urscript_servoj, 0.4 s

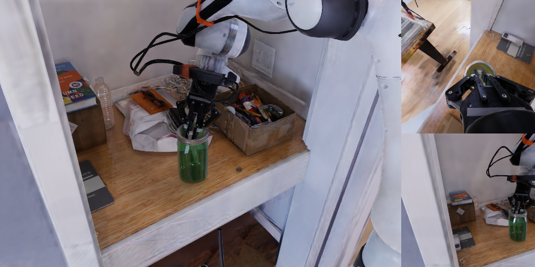R joints 3 28 -11 -104 34 105 39, 557 58 159, -28 53 -80, 89 46 0, 16. Camera -81 509 756, 64 -48 -60, -60 -80 0
servoj([0.0516, 0.4867, -0.1845, -1.8230, 0.5987, 1.8393, 0.6744])
rq_move(209)

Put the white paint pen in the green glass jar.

servoj([0.0516, 0.4875, -0.1825, -1.8185, 0.5988, 1.8372, 0.6744])
rq_move(245)
